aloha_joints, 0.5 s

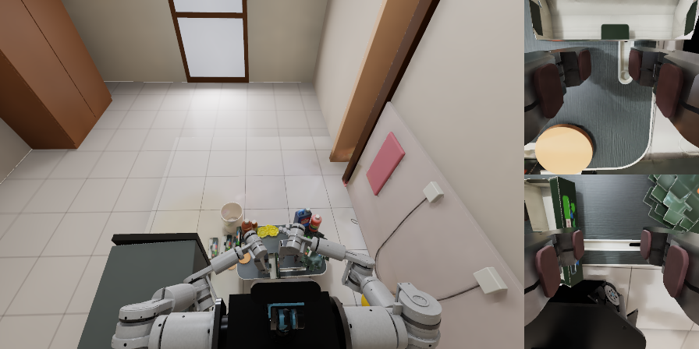R joints 143 -89 13 76 51 -91 -113, 444 -147 80, 0 0 -100, 1 -100 0, 83. L joints -112 -105 151 -69 -19 82 27, 435 -1 23, -1 -21 -98, -100 0 1, 59. Camera -86 66 1549, 65 -3 -76, -3 -100 2
[-1.952, -1.825, 2.638, -1.196, -0.326, 1.424, 0.467, 0.57, 2.494, -1.555, 0.233, 1.319, 0.895, -1.584, -1.973, 0.82]

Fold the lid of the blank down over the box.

[-1.948, -1.875, 2.632, -1.136, -0.278, 1.436, 0.465, 0.56, 2.459, -1.512, 0.233, 1.366, 0.872, -1.573, -1.967, 0.82]
